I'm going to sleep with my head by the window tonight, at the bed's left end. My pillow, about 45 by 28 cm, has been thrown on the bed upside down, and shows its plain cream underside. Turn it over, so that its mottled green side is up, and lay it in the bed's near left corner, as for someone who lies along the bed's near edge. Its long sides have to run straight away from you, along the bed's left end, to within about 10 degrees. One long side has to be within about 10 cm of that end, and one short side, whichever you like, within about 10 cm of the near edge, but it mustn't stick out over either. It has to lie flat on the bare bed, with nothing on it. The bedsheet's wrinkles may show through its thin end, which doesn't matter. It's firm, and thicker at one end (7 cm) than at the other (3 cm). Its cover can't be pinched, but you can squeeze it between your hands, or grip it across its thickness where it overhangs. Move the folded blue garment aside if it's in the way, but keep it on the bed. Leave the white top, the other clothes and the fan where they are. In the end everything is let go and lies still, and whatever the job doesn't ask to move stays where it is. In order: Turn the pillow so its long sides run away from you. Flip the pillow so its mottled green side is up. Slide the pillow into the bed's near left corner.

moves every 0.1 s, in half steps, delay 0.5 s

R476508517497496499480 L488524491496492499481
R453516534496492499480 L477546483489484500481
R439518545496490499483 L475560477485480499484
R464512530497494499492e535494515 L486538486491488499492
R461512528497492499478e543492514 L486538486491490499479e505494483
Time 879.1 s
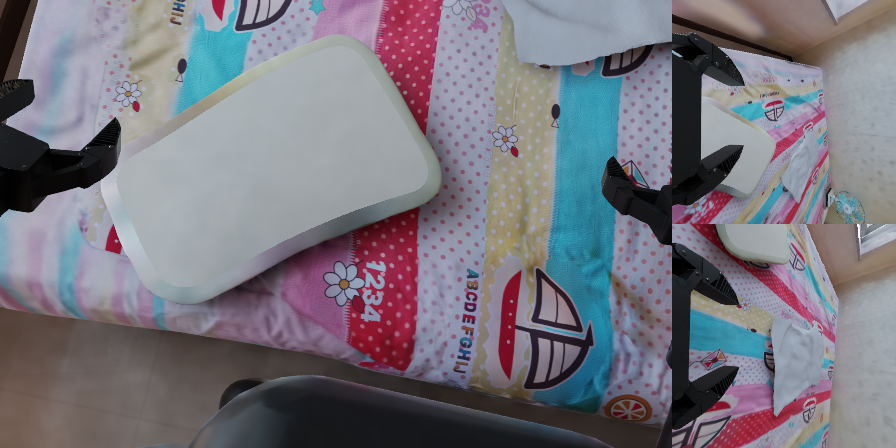C578 R598693319486559579599505514095e572653194 L435657318532557576591502459095e420648198

R456520532496490495480 L477548483490484501480e506494481
R437522543496488499484 L469560477487480500484
R459512529497494499494 L485540482491488499493
R459512529497494499478e521494529 L484538484491488499479
R449518535496492499479e524492538 L477548483489484500480
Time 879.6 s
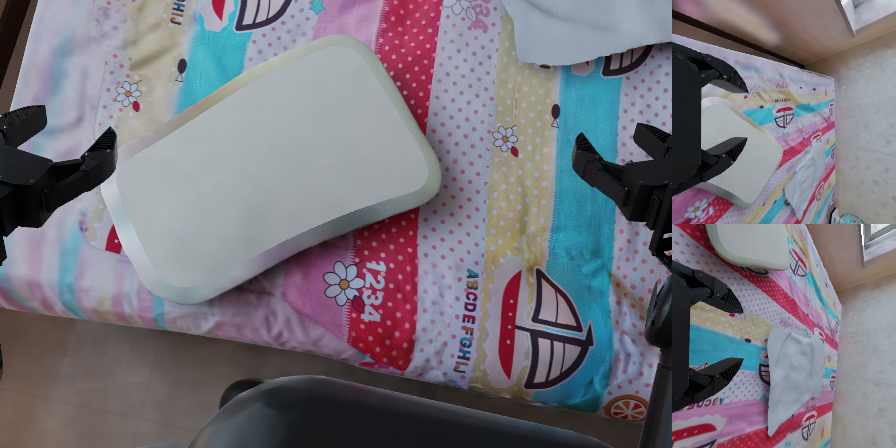C578 R588697326482561577598505519073e574654199 L431667315524563574595499470075e424648194

R444520541495488498484 L475560477485480499484e510500492
R463512528497492499494 L486538486491488499494e495496493
R463512528497494499478 L480536486492488501479
R451518536495492498479 L472548480490484501480
R435520544496490499484e505488557 L475558477487480498484
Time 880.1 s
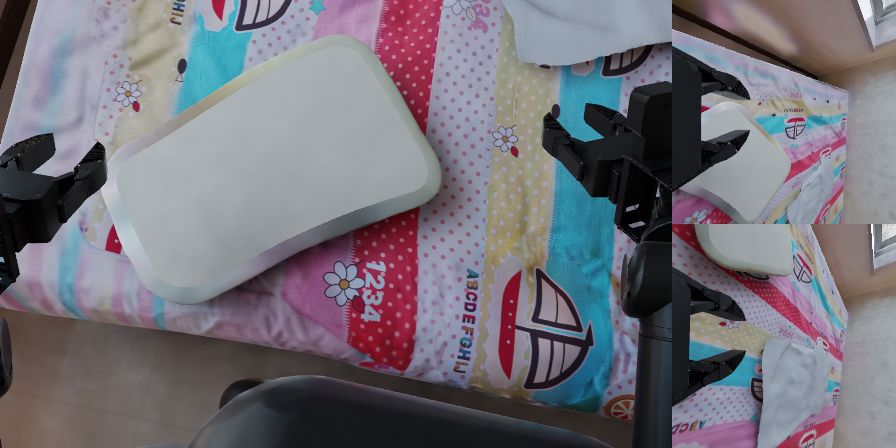C578 R577701334478564574597504525046e578653207 L424678311513569571599498484048e427648191

R459512529497494499494e515488537 L487536488491488499494
R466514525497492497483 L488536489491488499480e496500501
R452518532497490497484 L478548486490484501482e499500503
R436518540496490499491 L471558478487480500488
R458512525498494501500 L485536488493488498500
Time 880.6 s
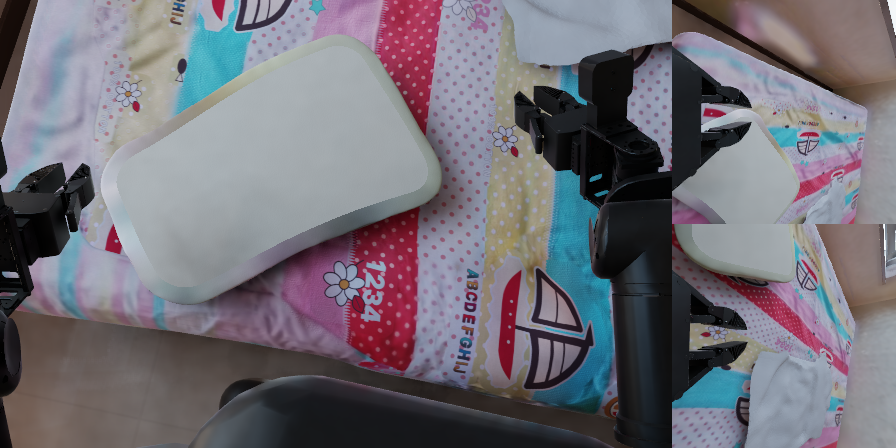C578 R565706342474567569595504532018e578652217 L419690306503575566600497498022e430648190

R459512523497494499500e501486538 L488534491491488499500
R447522525495492498500e498480547 L481546490490482501500e505506513
R441518531497490497500 L486552490489482500500e505506513
R459514521497494499500 L487536492491488499500
R465512516497494499500 L492526494494490500500
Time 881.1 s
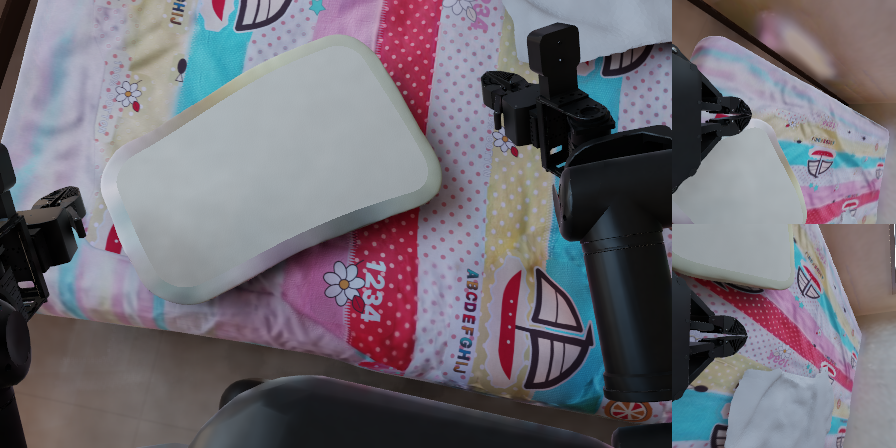C578 R554710350470569566592503539000e577649228 L414701302495581559599497512000e433649191

R468512518 L492526494494490500500e498502507
R465508516498496501500e499482532 L494528496496490499500e489500506
R472508512e506482528 L490522497496492499500
R489508510499496496500 L494518496496494499500
R486508507 L496512499
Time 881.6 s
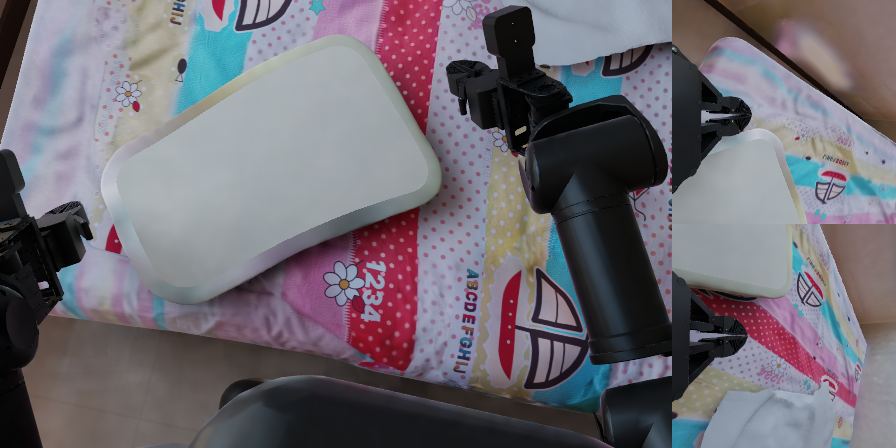C578 R543714356467572562590503544000e574646238 L411711300488585551597499524000e436651194

R484502508 L496510499498496501500e483496500
R485502505500498500500 L497510499e476496498
R487502507e508488516 L494512496496496501500
R485502505500496500500e509486518 L498512494
R496504506 L499510498497496499500e481496500
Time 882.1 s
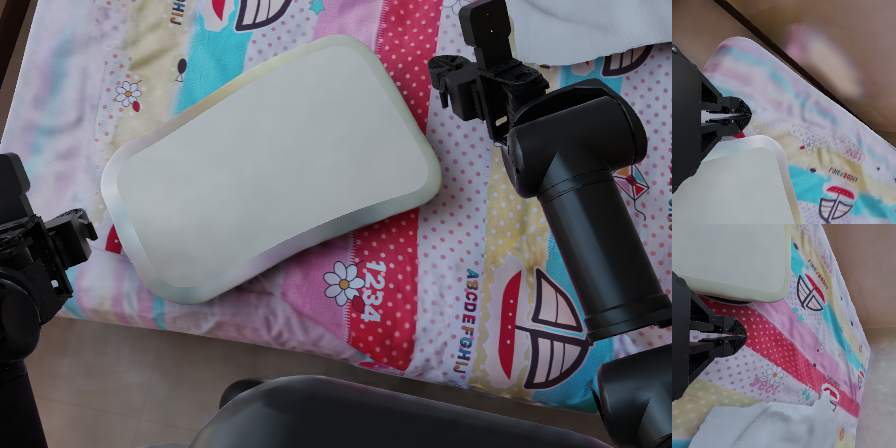C578 R537716359466573560589504546000e573642244 L410717298485587546595500531000e436651196

R499504503 L497506499e478494497
L497504497
R494498502
R494498502
hold
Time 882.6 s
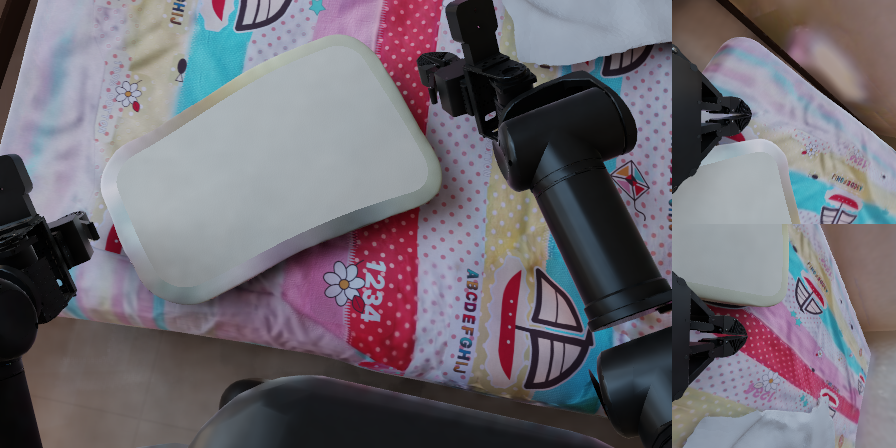C578 R533717360465573559588504548000e572640247 L409719298484588544594500534000e433651196

hold
hold
hold
R485512493 L515516505
R473520488 L525528510
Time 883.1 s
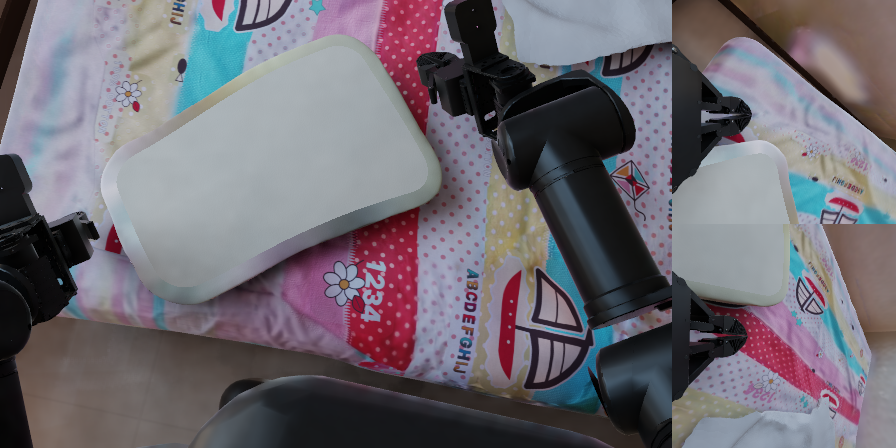C578 R533717360465573559588504548000e572640248 L409719298483588544594501535000e431651196

R471526483 L531530510e486498503
R476516485 L526516512e480496503
R479510488e504498501 L519510506
R482504491e510496505 L517506507
R494500494 L515500507
R496498495 L513498508e473494501
R491498493 L513498508e464490500
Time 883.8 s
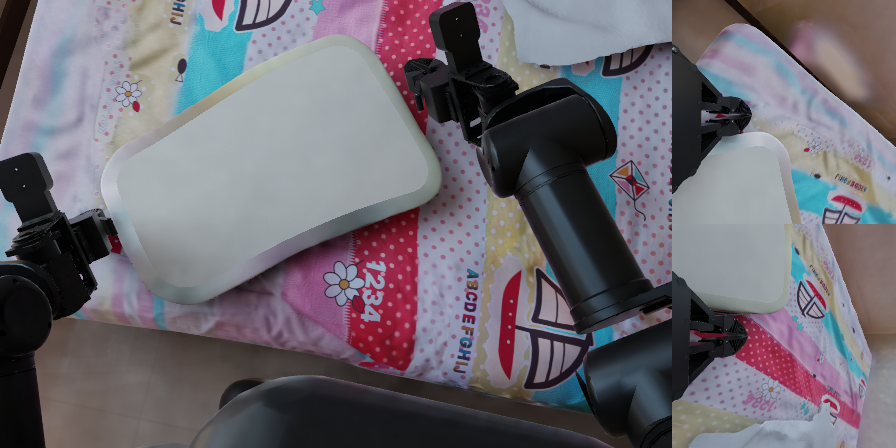C578 R528720359465573559588504548000e570641247 L413724300483588544594500535000e431651197

R495502493 L507502502
R494496496e515494505 L506494500
R494488496e519492506 L506486500
R495488498 L507488502e478492497
R496494499 L503494503e478492497
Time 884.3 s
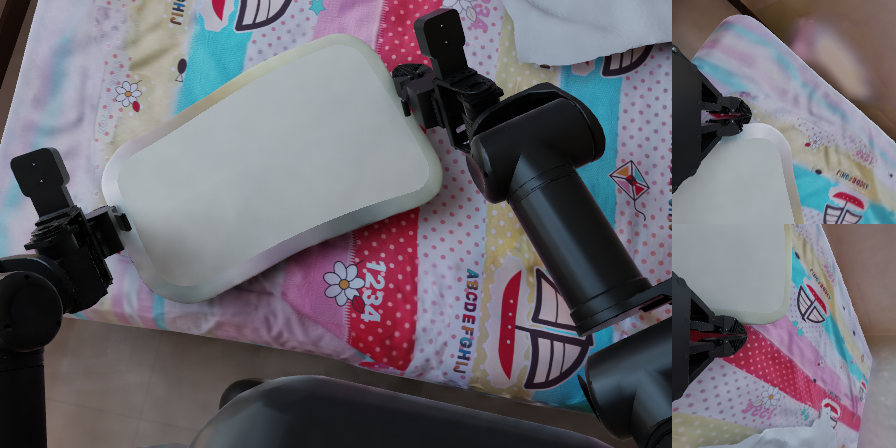C578 R524720357465573559588503548000e570641247 L417724302483588544594501535000e428650198

hold
hold
hold
R496508495 L501512497
R492514494 L501522497
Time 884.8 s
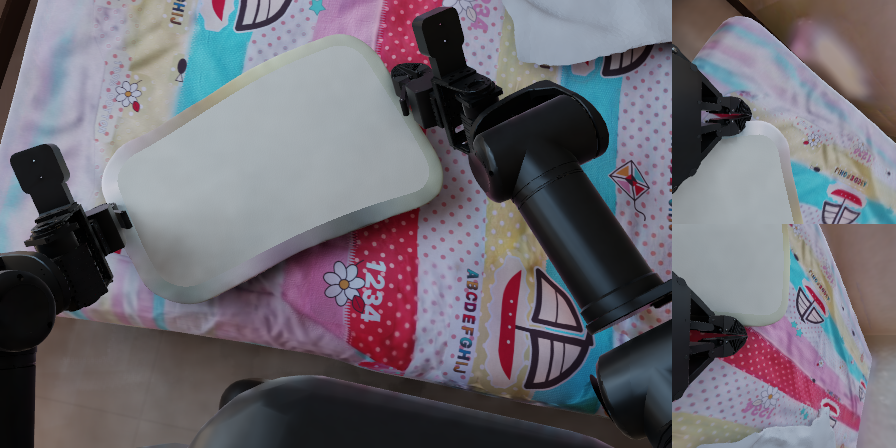C578 R524719357465573559588503548000e572640248 L418722302483588544594501535000e424649198

R492516494 L504522499
R486514490 L513512500e475492502
R480510486 L518506502e472492506
R478508485e503496503 L522506503
R477508483e506494506 L525504504
R477502483 L522496503
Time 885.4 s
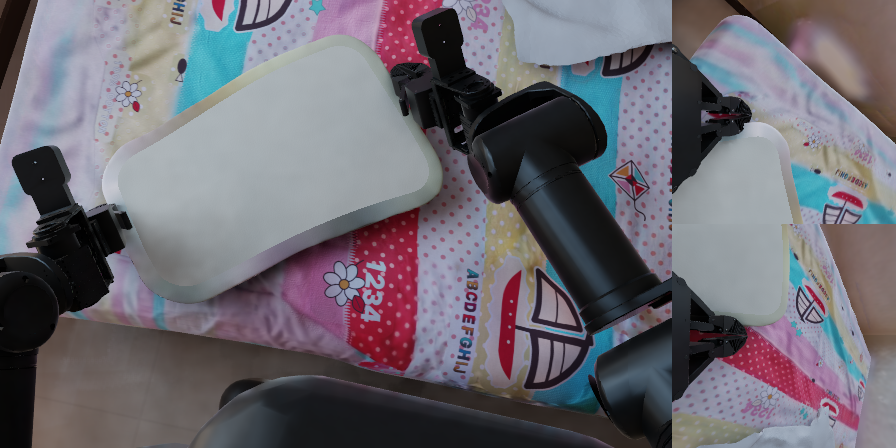C578 R524720357465572560588503548000e572640248 L417724302482588544594501535000e423649198

R477496483 L522488503500504494500e485494501
R478498485497496503500 L522490503502504493500e485494501
R476500487 L523494505502504495500
R477502489 L524496507
R477502489 L524496507
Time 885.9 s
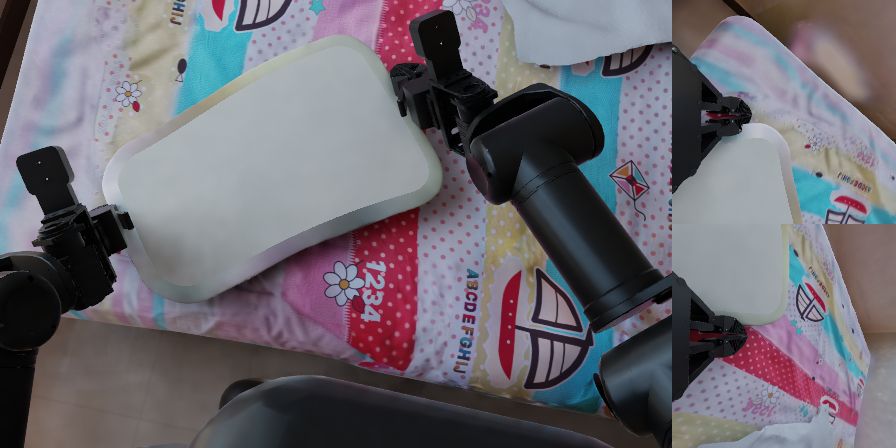C578 R524720357467572561589501546000e573639249 L417725302480588543593503536000e419648199

R477502489 L524496507
R477502489 L524496507
R477502489 L522496507
R477502489 L522496507
R477502489 L524496507
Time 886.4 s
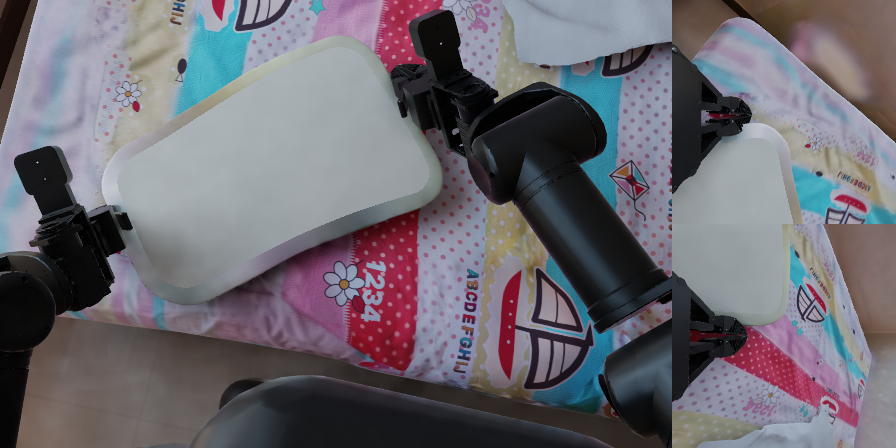C578 R524719356467573560588501547000e574639248 L417724302481588543594503535000e417647199

R477502489 L524496507
R477502489 L524496507
R477502489 L522496507
R477502489 L522496507
R487502462490500508500 L511496524501504496500
R498502435483502512500 L499498540498508494500
R501502419482502515500 L494496555500508494500
R498504416482502515500 L492494560501508496500
R494504428484500514500 L496496550501506496500
R492502429486502514500 L503496550498506494500
R495500421483504512500 L507500549496508495500
R495504415481502513500 L505496557499508496500
R490500419484502514500 L512498553499508496500
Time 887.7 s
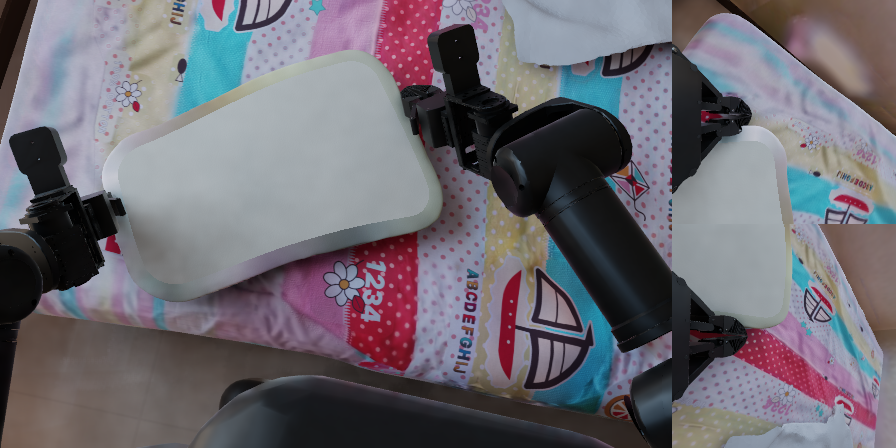C578 R528719346465576554590510543000e581641242 L414725308483590541595503531000e414648206

R490500419483504512500 L514500552499508496500
R488500419483504512500 L516500552498508494500
R487502420483502512500 L520500550498508494500
R484502419483502512500 L524500551497508497500
R484502419483504512500 L525502546497508497500
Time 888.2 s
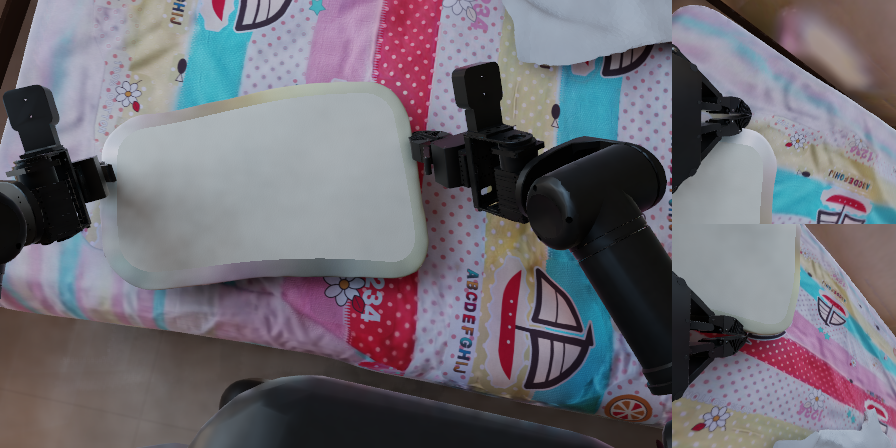C578 R529720328460580545590524538000e588644231 L411725319486591540596503526000e411648219

R480504418483504512500 L529500547497508497500
R477504417483504512500 L530502544497508497500
R475504416483502512500 L534502543496508495500
R468504416483502512500e483514447 L537502540496508495500
R464504417483502512500e478514449 L541502539497508497500
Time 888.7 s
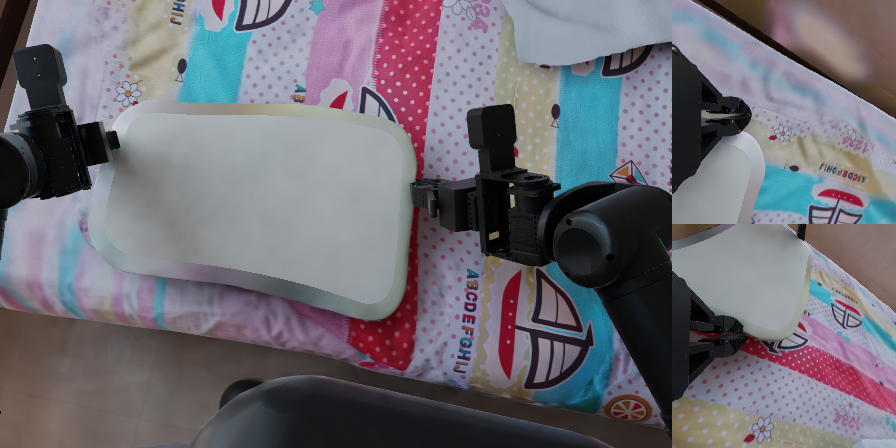C578 R529720310454581536588536530000e592646220 L413726331490592538598502521000e411646233

R460502417483502512500 L543504538497508497500
R457502420484500516500 L549504536496508495500
R450500424487498517500 L551506535497510497500
R451500426489496517500 L552506533499510496500
R446500430490496519500 L557506529501510496500
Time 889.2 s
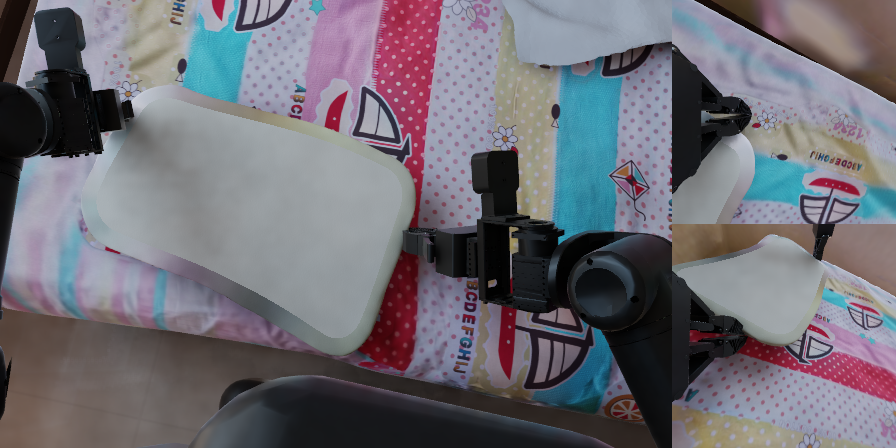C578 R525720292449581528586547521000e591648209 L418726342493593536599502515000e414644246

R442498431490496519500 L559506524501510497500
R443498433490496519500 L560508521499512498500
R438496439491496518500 L564510518499512496500
R436496446491498516500 L562510514501510497500
R436496450491498516500e470508476 L562508512501510497500
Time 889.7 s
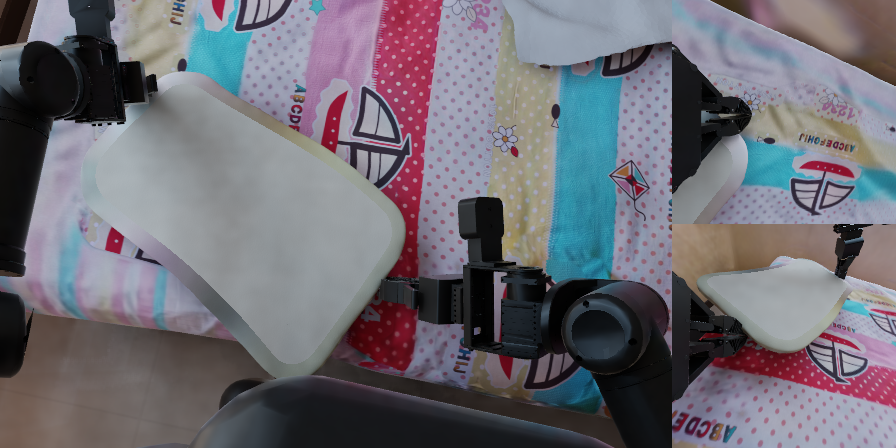C578 R516721275440577519580558515000e589649199 L426726352495593536600502509000e419641257

R434496457491498518500 L562510508499512498500
R434498462491498516500 L561512506499512498500
R448498472494500513500 L551512501499508498500
R447498476494500513500 L552512497498508501500
R439500477492500513500 L558512496498510501500
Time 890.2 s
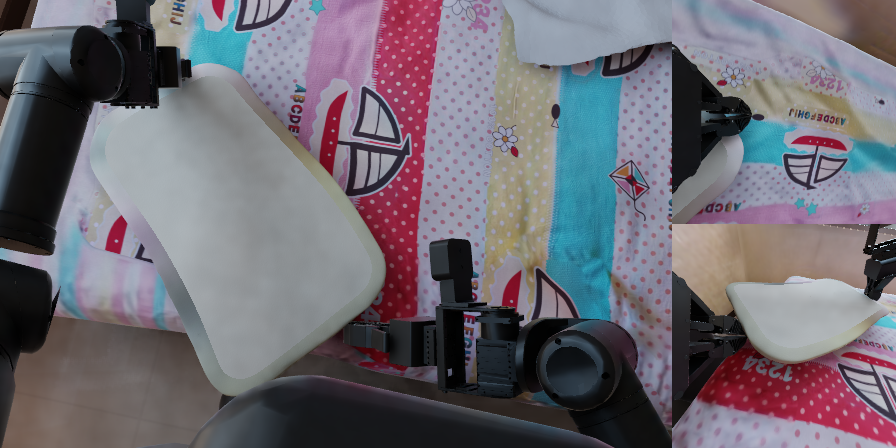C578 R503721260429570511571570512000e587649192 L439727359499592539600501501000e425639263

R449500482493500511500 L552510497499508498500
R449500486495500510500 L550510493499508498500
R440502487494498513500 L558510490500510500500
R447498489494498513500 L555510489499508498500
R453500487495500510500 L550510486499508498500
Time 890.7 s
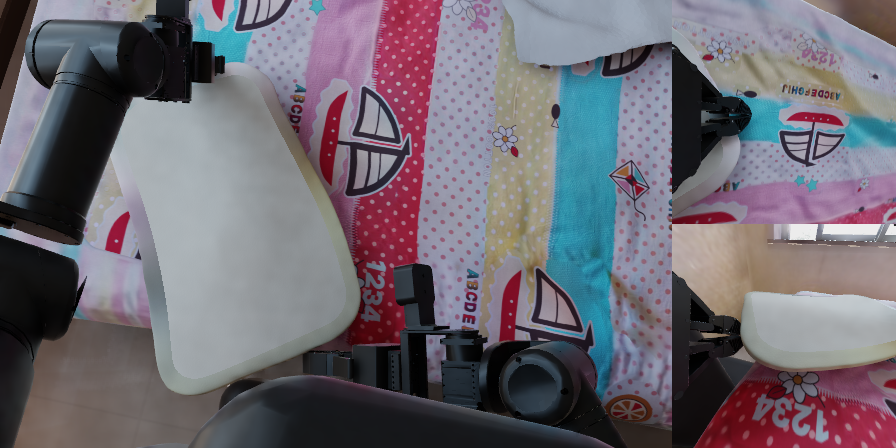C578 R488721250421561504561579508000e580651190 L451728362502591540600501493000e430639266

R444502479493500511500 L552510486499508498500
R441500476493498511500e484506514 L554510485499510498500
R480494469e514498497 L532508493
R517492458 L511506502
R545482465 L506504500
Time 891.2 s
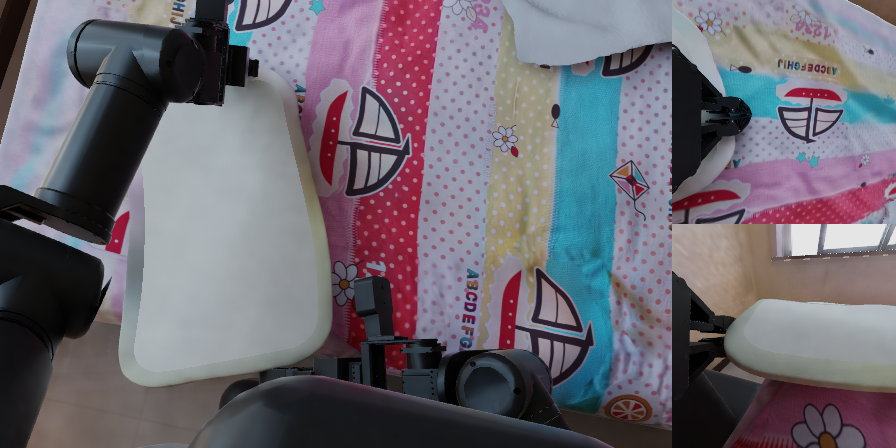C578 R474721245415552499552585504000e574653191 L463729362504591542599501487000e436639267

R558470479 L504502494
R569470492 L502500493
R542484494 L500502494e487498500
R543486502 L497502484e481502494
R558478509 L493502479
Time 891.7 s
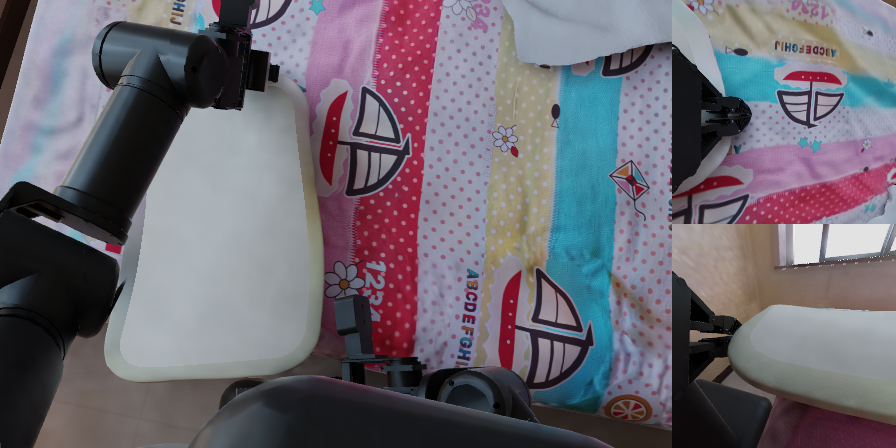C578 R469718237412547497547588501000e574652190 L470730361507591542598500482000e439639268

R576478516 L494504472
R548486511 L496506476
R548488515 L496506478
R557482522 L496504476
R573484534 L494506472
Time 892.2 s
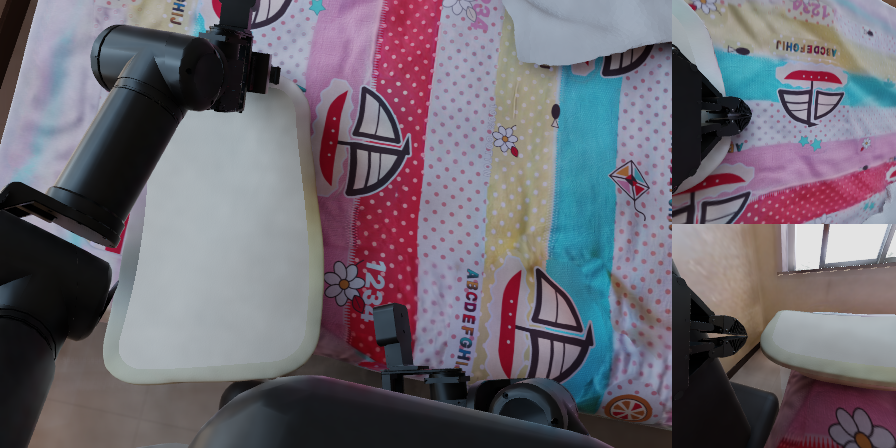C578 R481712235411546497546589501000e584648185 L471729360507590542598500483000e437640267

R552488526 L495506479
R550492529 L497500492
R556488533 L499494504
R566492543 L500488513
R547494530 L501488515e495488517
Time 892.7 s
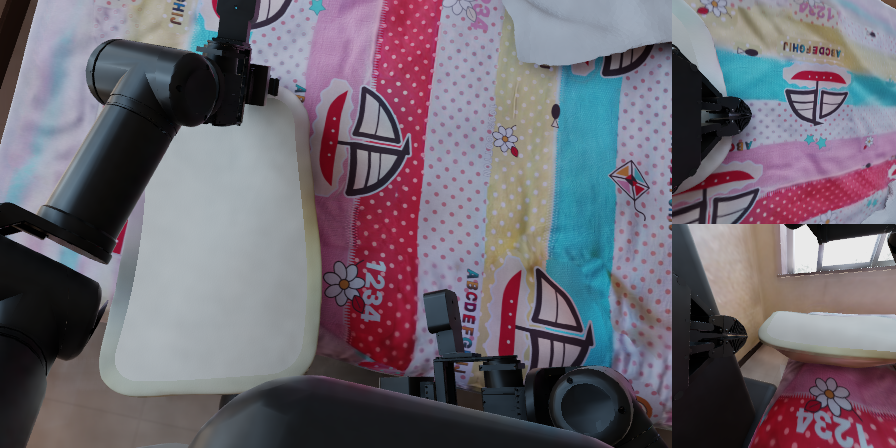C578 R495707239411546496546589501000e593645186 L470729356507590542598500482000e434642263

R537494527 L500474511e487488511
R535494526 L490466508
R533496529 L495462510
R527498522 L495466510
R521498518 L494472508
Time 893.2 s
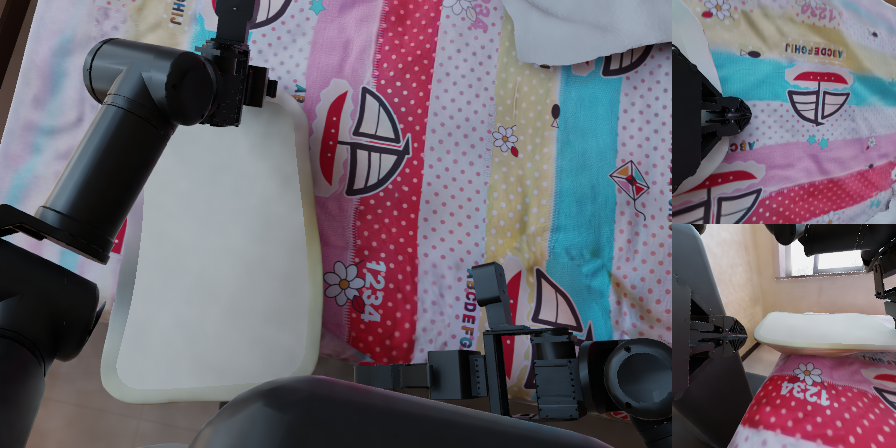C578 R508703247412547497547589501000e600642191 L470728355507591541598500482000e433642263

R520498514 L496476508
R517498511 L498482507
R515500512 L498484507
R514500510e517488511 L496482506
R514500510e519486512 L496482506
